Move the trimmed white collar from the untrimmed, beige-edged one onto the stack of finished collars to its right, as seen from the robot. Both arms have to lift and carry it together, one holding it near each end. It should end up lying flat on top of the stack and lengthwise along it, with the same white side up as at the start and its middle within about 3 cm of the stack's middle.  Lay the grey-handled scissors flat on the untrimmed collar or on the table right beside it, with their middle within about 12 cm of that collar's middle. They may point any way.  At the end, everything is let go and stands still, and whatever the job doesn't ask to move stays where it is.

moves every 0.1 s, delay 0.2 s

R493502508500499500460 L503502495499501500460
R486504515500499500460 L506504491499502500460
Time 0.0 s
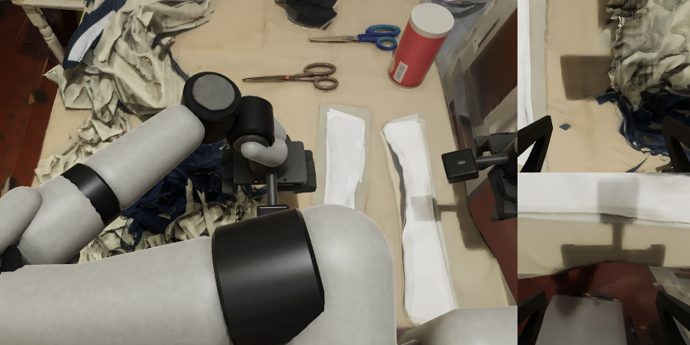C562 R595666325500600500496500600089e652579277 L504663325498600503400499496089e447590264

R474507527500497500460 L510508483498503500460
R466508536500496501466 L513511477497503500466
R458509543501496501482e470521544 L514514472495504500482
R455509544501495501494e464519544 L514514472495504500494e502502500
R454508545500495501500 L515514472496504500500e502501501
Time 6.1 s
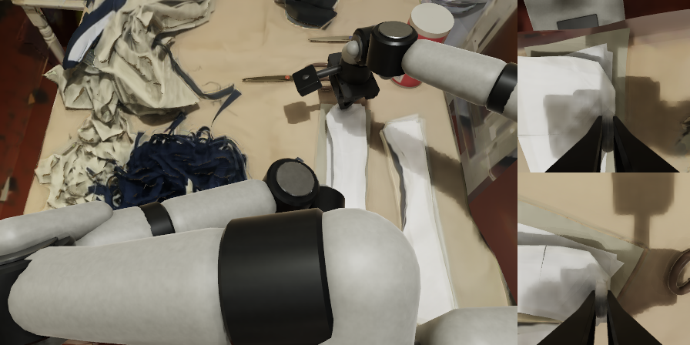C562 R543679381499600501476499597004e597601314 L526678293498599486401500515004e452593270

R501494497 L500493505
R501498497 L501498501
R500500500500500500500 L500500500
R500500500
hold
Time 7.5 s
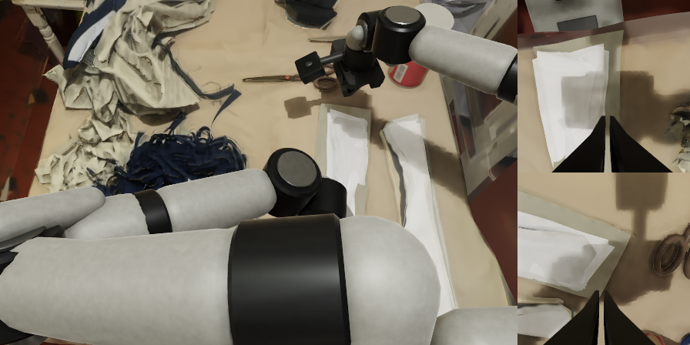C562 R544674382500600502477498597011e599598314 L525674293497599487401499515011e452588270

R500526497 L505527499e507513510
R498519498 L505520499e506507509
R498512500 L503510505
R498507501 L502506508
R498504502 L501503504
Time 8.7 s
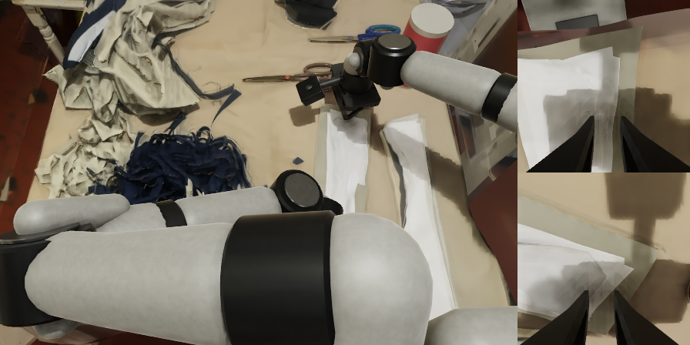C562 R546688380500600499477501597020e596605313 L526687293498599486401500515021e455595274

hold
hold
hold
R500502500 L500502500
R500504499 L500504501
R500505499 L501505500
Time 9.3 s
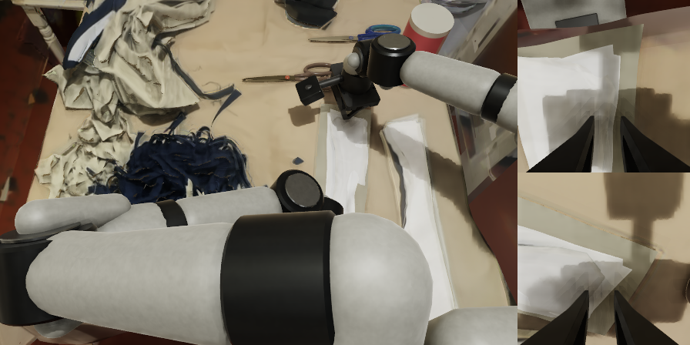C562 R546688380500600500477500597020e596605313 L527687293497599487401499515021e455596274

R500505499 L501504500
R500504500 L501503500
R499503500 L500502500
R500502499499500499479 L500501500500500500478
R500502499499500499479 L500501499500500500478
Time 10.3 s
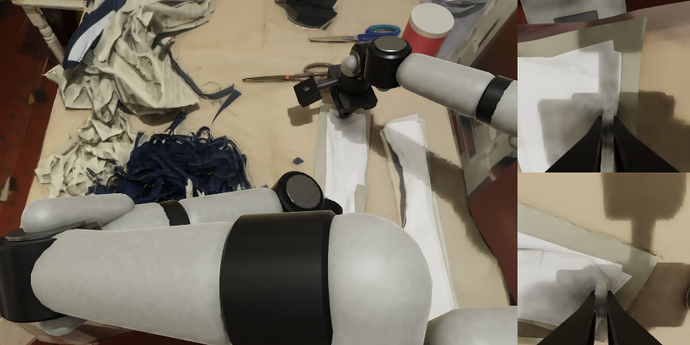C562 R545689380500600500477500597008e595605313 L527689294497599487401499515008e455596274

R500480499 L500480498
R501468500 L499467499
R500459504 L499461502
R500462505 L498466502
R501470503 L499472502
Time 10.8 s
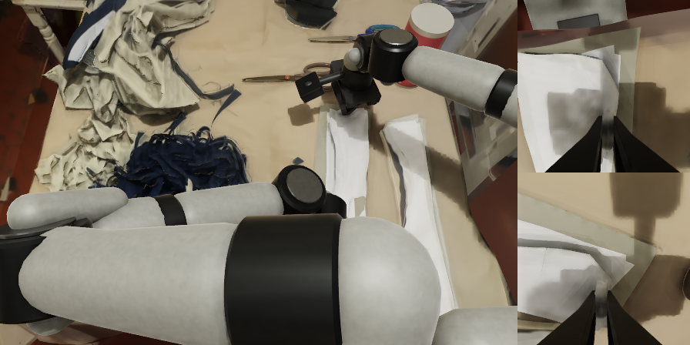C562 R545683379500600499477501597008e597603314 L527682293498599487401500514008e455591274

R502484501 L499484500e502482500
R501493501 L500492499e502488501
R501497501 L500497500
R501497501 L502498500
R501497501 L502498500
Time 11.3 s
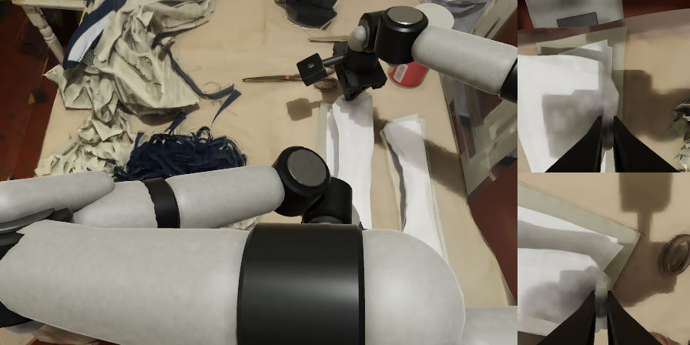C562 R545674380500600499476501597008e600598314 L526673294497599488401499514008e454583272

R501497501 L502498500
R501497501 L501498500
R500497501
hold
hold
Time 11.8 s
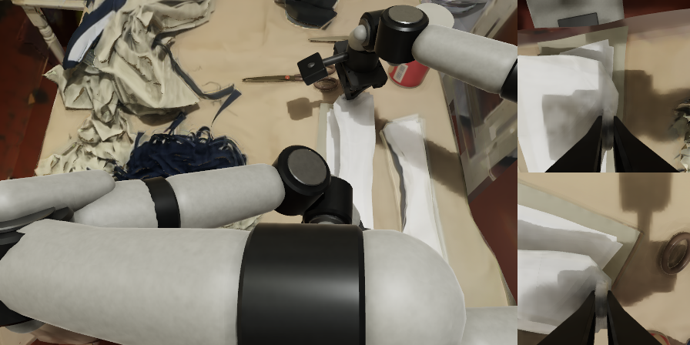C562 R545674380500600499477501597008e600597314 L527673294497599488401499514008e454583272

hold
hold
R508500498 L510500497499499500492
R515499496501498500492 L519499494
R529499493500497500492 L533499491500497500492
R536500491500496500492 L543499487500496500492
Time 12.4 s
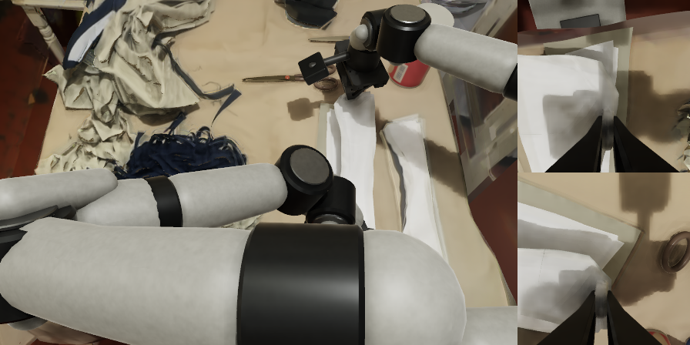C562 R546673380500600499476501597008e602597314 L529672294498599487401499514008e455584274

R541502490501496500492 L551498485500496499492e524521531
R541503490501495500492 L551498485500496499492e530519533
R539510491500495500492 L549501489501497500492
R537514493501496500492 L548507490501496501492
R522525493500497500492 L535521490
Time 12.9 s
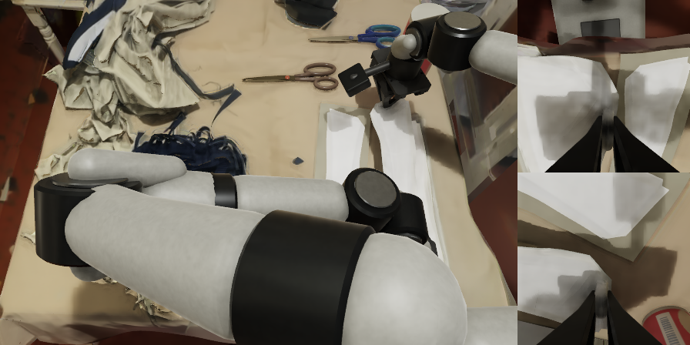C562 R564673375500600499469501595009e617595310 L551672288500599486400500506008e464594286

R508533495 L522531491e525519514
R499531498 L507531496e515508508
R497523501 L504522499
R498514502 L502514502
R497511502 L500513502
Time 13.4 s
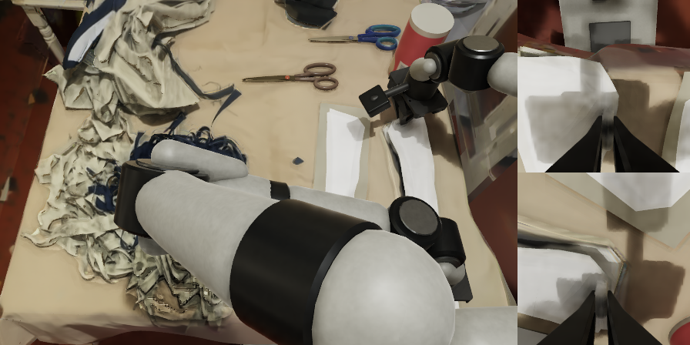C562 R573684373501600498466502594009e622598307 L563683285499599486400499503008e475605295

R497508502 L500509501
R498507501 L501506500
R498505501501499501514 L500504500501499500514
R498503502501499501514 L500503501501499500514
R499503502501499501512 L500502500500500500512
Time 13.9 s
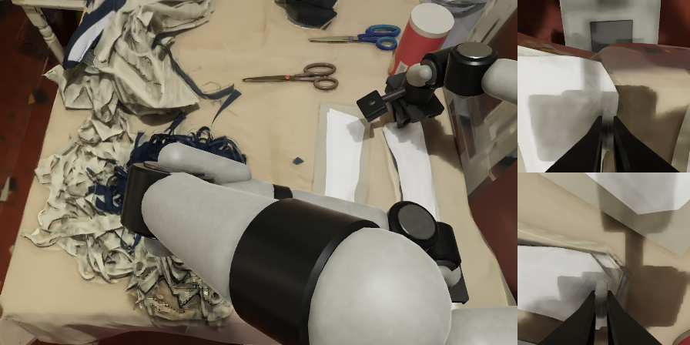C562 R573687373501600499466502594009e621600307 L563687286499599486400499502009e477606295

R499503502 L501501502
R499503501 L500501502
R499502500
hold
hold
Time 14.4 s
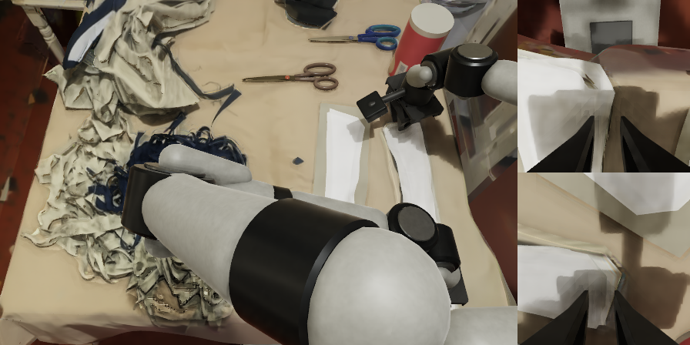C562 R572688374501600499465501594021e621600307 L563687285499599486400499502021e477607295

hold
hold
hold
R500491500 L500490501
R500482500 L500478501
R506468494 L497463511501495499500
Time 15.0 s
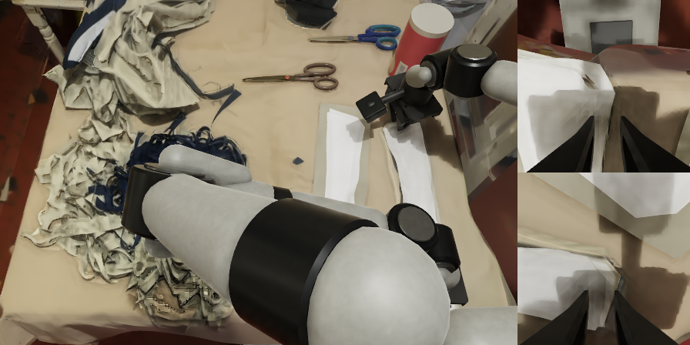C562 R572688374500600499464501593021e622599307 L563687285499599486400499502021e476606295

R515457490 L492457523502490499500
R528457482 L484469545503482500513
R537464474 L479482557503476499513e481471491
R538474471498502498500 L476496565504471499508e483479490
R535480474498502498500 L475501568504471499500
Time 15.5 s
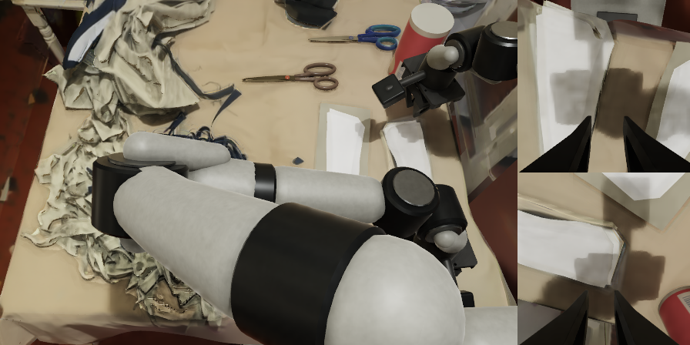C562 R576671370498600502463498593021e630590303 L560672297504599489401503486029e471598293

R525486481 L477503566504472498500
R517489485 L478505562503472497500
R509495490 L479505561502472497500
R502498493 L479505562502472497500
R500500495 L480505561503473497500
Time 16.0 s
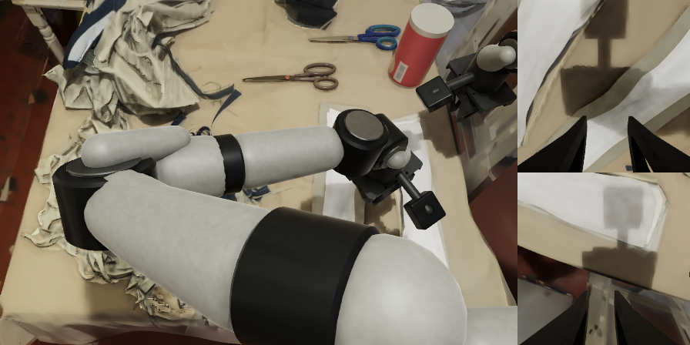C562 R590663362500600501465499594021e640581294 L548672331510599501420509441033e466595290

R498500495 L484504560503474497500
R498500495 L485504560503473497500
R499500497 L486504561503473496500e518523512
L487504560503474496500e522524514
L486506560502474496500
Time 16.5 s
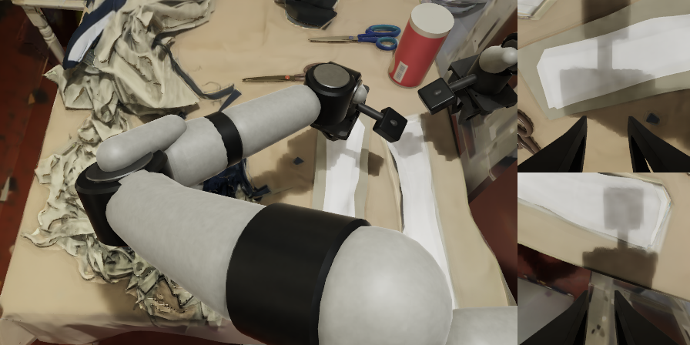C562 R590663361500600500465500594021e641580294 L535673364510599514458517411033e470601294

L487505558502475497500
L489503557504476497500
L494501548503483497500
L497501540502489498500
L499500529501495499500
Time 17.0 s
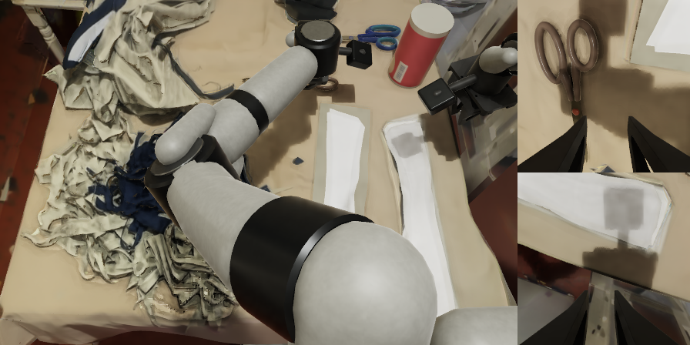C562 R590663361500600500465500594021e641580294 L524675394506597523502523403033e483609302

L503496522
L505494513
L505494506
L504495502
L502495502
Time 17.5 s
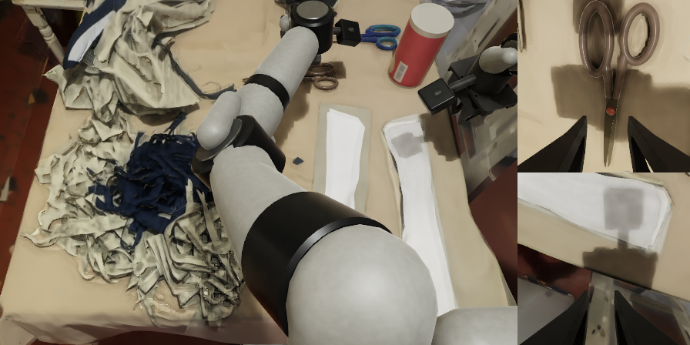C562 R590663361500600500465500594021e641580294 L521677404505597524510523403033e494608308

L501496502
L502496502
L502496502
L501497502
L501498501
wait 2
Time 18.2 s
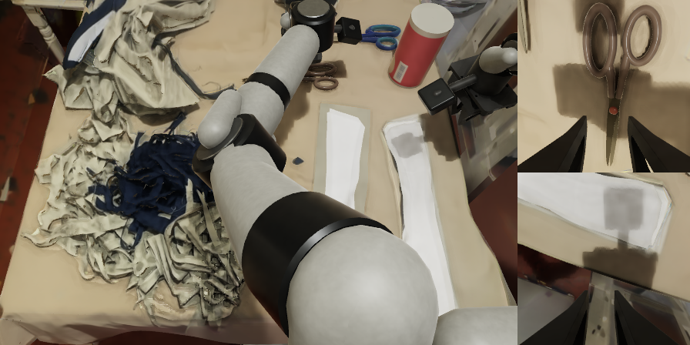C562 R590663361500600500465500594021e641580294 L521676404505597524510524403033e495608308

L502509501501502501500
L504518502501502502500
L505527500500502502500
L504531498500501502500
L502527497
L502520497
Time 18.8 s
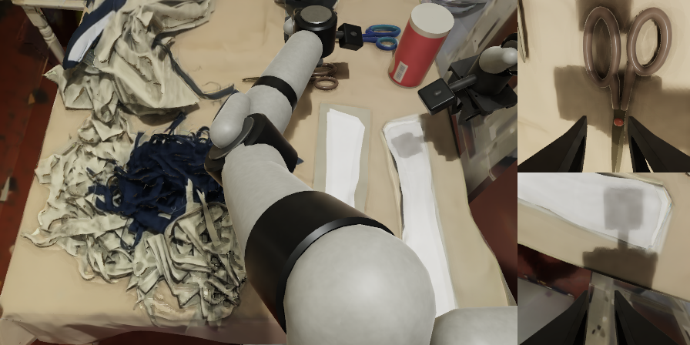C562 R590663361500600500465500594021e641580294 L523681406503596527506527404033e498609309

L502514498
L501511498
L501510497
L500509497
L500507497
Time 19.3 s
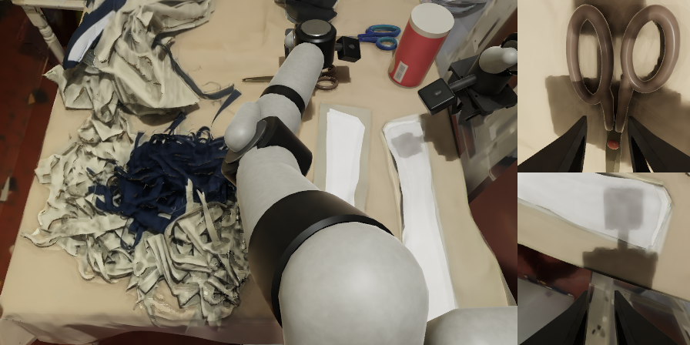C562 R590663361500600500465500594021e641580294 L523688406503596527506527404033e502611309

L500505497
L500505497
L500505497
L500505497
L500503498
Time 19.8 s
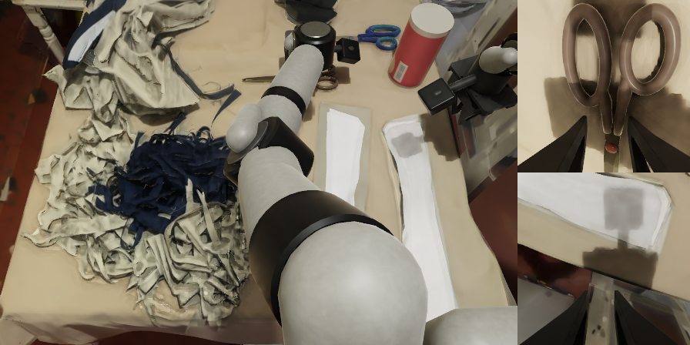C562 R590663361500600500465500594021e641580294 L523689406503596527506527404033e502611309

L500502499
L500502499
L500502498
L500502498
L500502499
L499503499
L500502499
L500502498
L500502499
L500502499
L500502499499500500495
L500504499499500500495
L500504499500501500492
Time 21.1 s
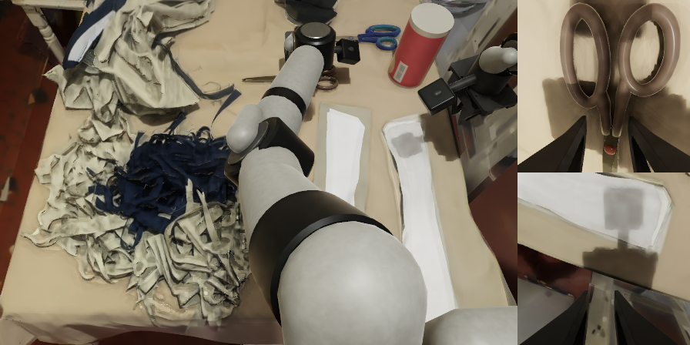C562 R590663361500600500465500594021e641580294 L523689406503596527506527404033e503612309

L500500500500500500492
L500500500500500500492
L498500501500500500492
L499499500500500500492
L500497500500500500492
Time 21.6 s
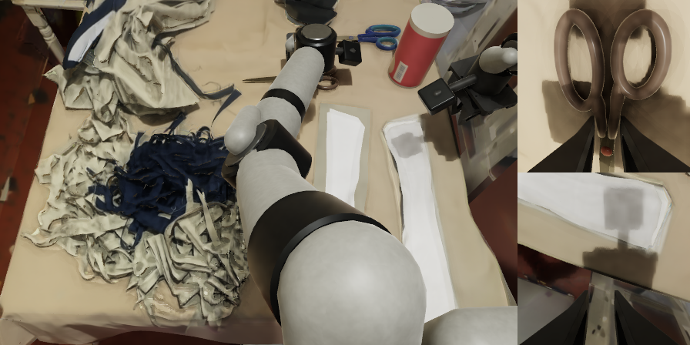C562 R590663361500600500465500594021e641580294 L524689405504596526506526404020e502612309

L498491501500500500495
L498483501500500500495
L497472500501499501506
L496465500
L496466501
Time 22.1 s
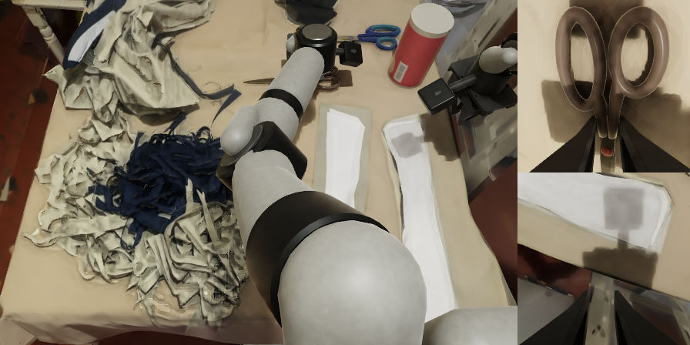C562 R590663361500600500465500594021e641580294 L524688404504597525505525403019e500612308

L495472499
L495483499
L496490502
L497492504
L499491503
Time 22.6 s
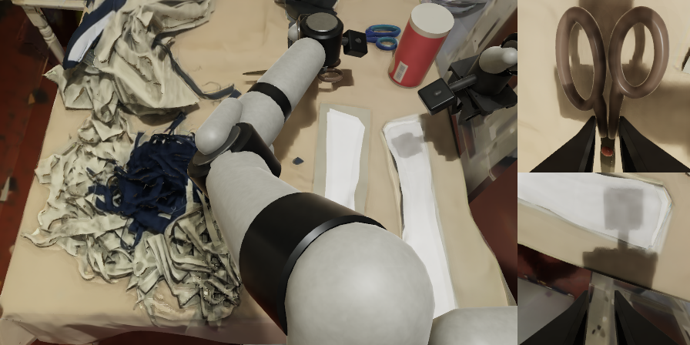C562 R590663361500600500465500594021e641580294 L524679402503596526506526404019e493610307

L500491503
L499491504
L500493503
L500496501
hold
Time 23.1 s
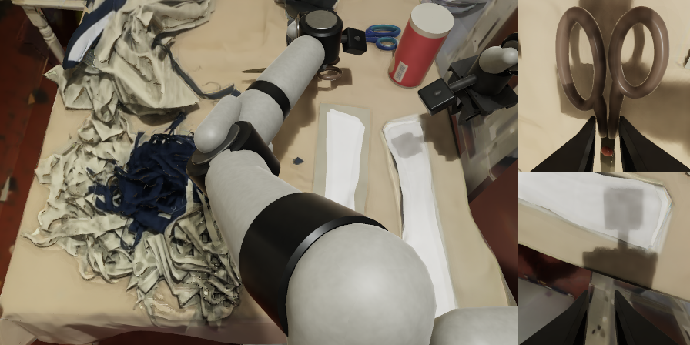C562 R590663361500600500465500594021e641580294 L523678402503596527506527404019e493609307

hold
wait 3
L502499491500507500500
L503499481500514500500
L502501466499524500500
L500503456499530501500
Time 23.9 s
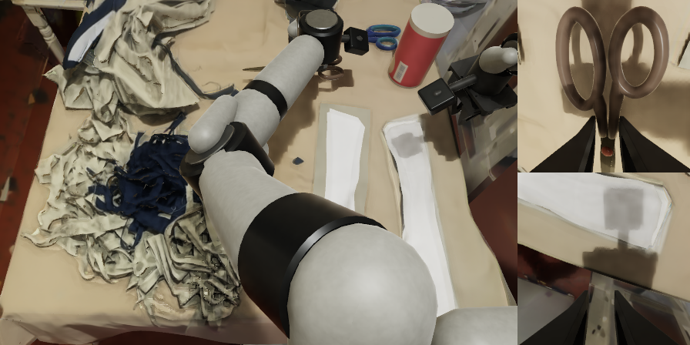C562 R590663361500600500465500594021e641580294 L525676400504596527500527404019e489609305

L499505447499534501500
L499504446499535501500
L500502446500536500500
L502501447500537500500
L503499448500536500500
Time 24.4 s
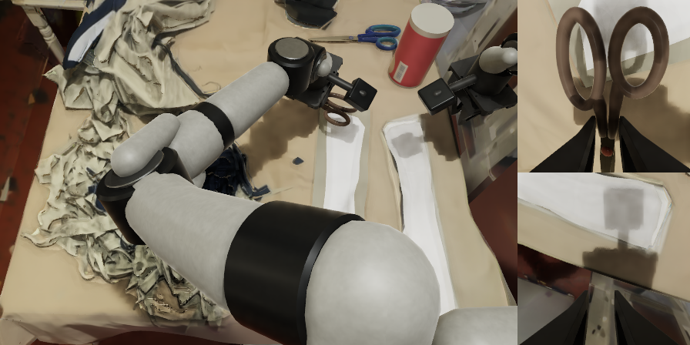C562 R590663361500600500465500594021e641580294 L529676377517597519447526419019e471604295

L503497451501536500500
L504497450501536500500
L504498449501537500500
L505499448501537500500e494499494
L505500449501536500500e496503496
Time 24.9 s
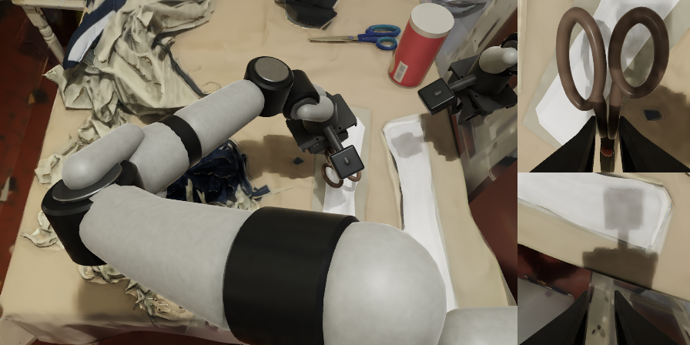C562 R590663361500600500465500594021e641580294 L533676350525597503409525467019e463598288

L506507450500527500500
L506512452499518500500
L503521467498509500500
L500526485499503499500
L499524496
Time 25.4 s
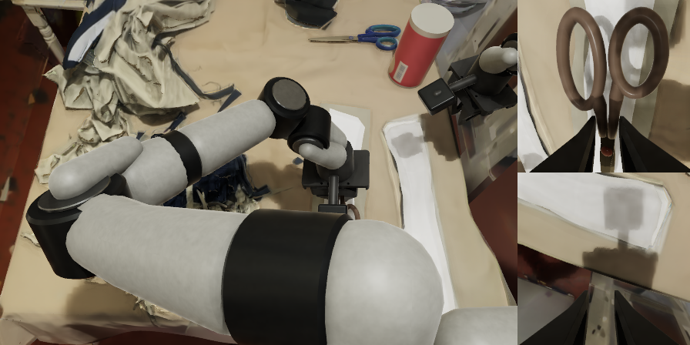C562 R590663361500600500465500594021e641580294 L537678327524597493404524513019e461598285

L501519498
L503512500
L502510500
L502507499
L502506499
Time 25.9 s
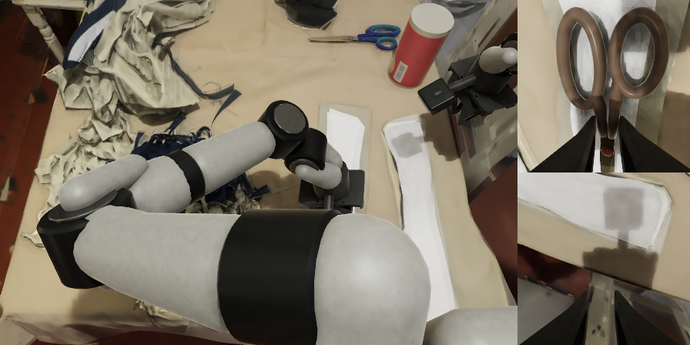C562 R590663361500600500465500594021e641580294 L536686324524597492404524514019e461603284

L502504500500500500515
L502503500500500500515
L501503499499501500511
L500503499
L500503500
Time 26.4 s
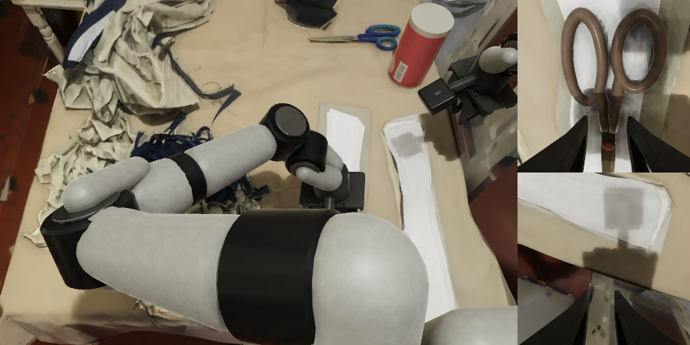C562 R590663361500600500465500594021e641580294 L536687324524597492404525514032e461604284

hold
hold
hold
hold
hold
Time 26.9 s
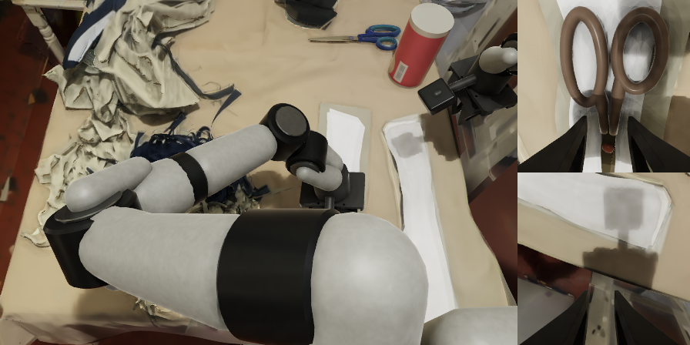C562 R590663361500600500465500594021e641580294 L537688324524597491404525514033e462604284

hold
L500492500
L500484500
L496470499
L491461498
L479459496
L471460493
L469468492
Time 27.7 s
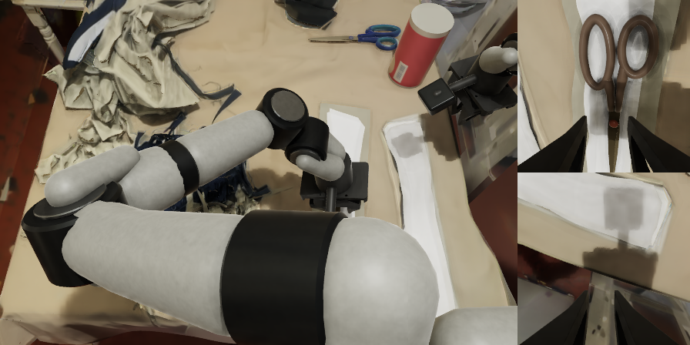C562 R590663361500600500465500594021e641580294 L535677323524597491404526515033e459597283

L473474492
L480482493
L484486495
L492491498
L498494499
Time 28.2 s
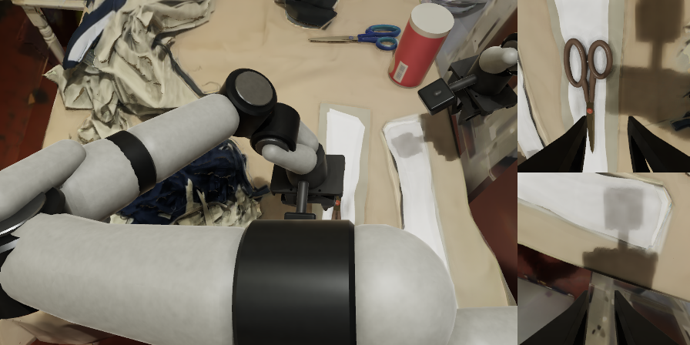C562 R590663361500600500465500594021e641580294 L523665319523597491404524514033e454584274

L502496499
L502497499
L502497499
L502497499
L501497499
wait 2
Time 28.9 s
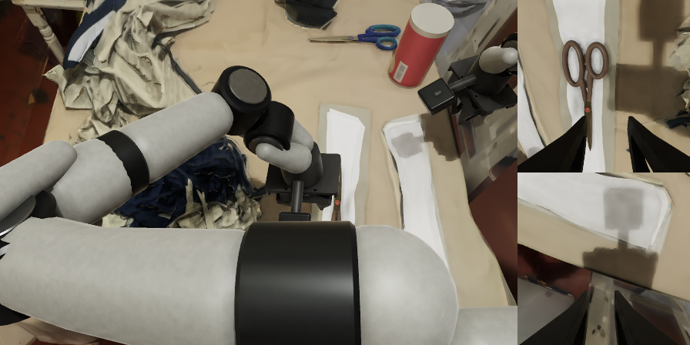C562 R590663361500600500465500594021e641580294 L522664319523597491404524514033e453582273

hold
hold
hold
hold
hold
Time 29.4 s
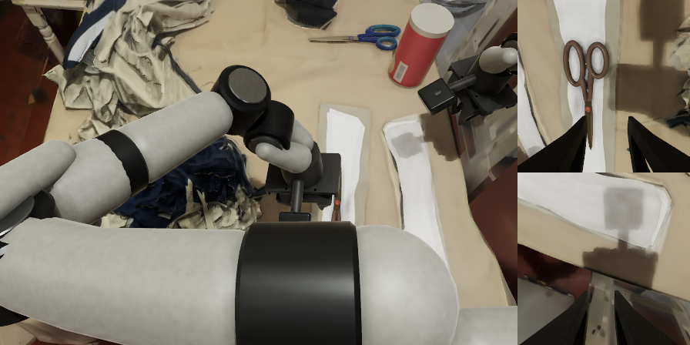C562 R590663361500600500465500594021e641580294 L522663318523597491404525514033e453582273

hold
hold
hold
hold
hold
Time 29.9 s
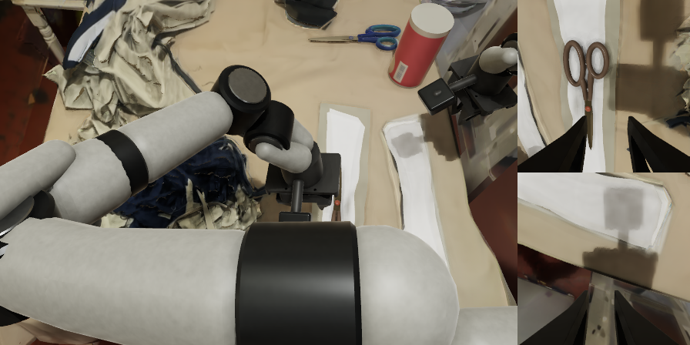C562 R590663361500600500465500594021e641580294 L522663318523597491404525514033e453582273

hold
hold
hold
hold
hold
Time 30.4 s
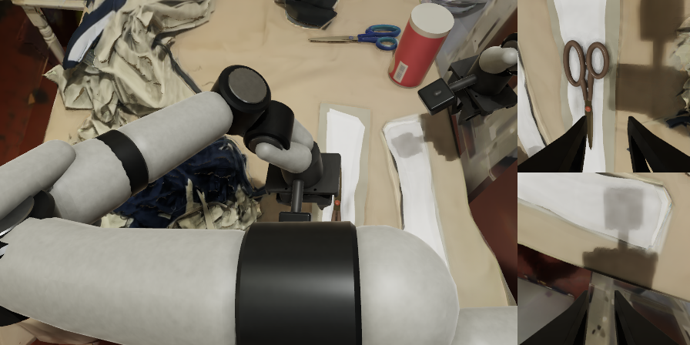C562 R590663361500600500465500594021e641580294 L522663318523597491404525514033e453582273

done
